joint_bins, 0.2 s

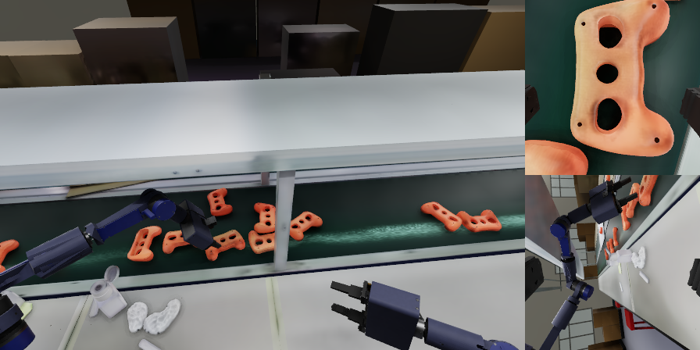R joints -119 54 87 -129 98 41 19, 295 -173 221, 45 87 -21, -11 -17 -98, 82. L joints 36 76 -25 -65 -64 59 25, 574 165 71, 21 -46 -87, -91 -41 0, 82. Base. Camera 45 -3 794, 76 0 -65, 0 -100 0

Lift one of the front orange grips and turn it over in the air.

128 128 128 128 128 128 128 254 130 137 130 149 125 118 140 254 128 128 128
